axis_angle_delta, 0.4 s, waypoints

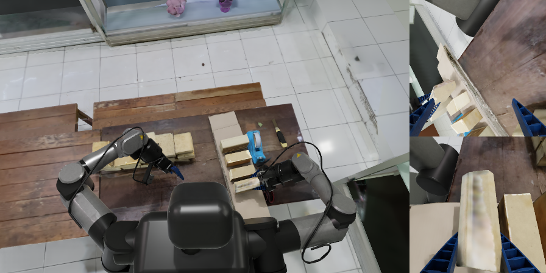R 248 -283 140, -15 69 -71, 97 22 1, 47. L 285 90 214, -42 -51 -75, 46 59 -66, 100. Camera 26 -42 1296, 38 -1 -92, -3 -100 0

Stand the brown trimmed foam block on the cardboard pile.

right position: 0.6 -0.2 -2.8; rotation: -0.07 0.55 -0.83 1.8; gripper: 0.3
left position: 0.1 0.0 -0.1; rotation: -0.86 -0.50 0.12 0.2; gripper: 10.1
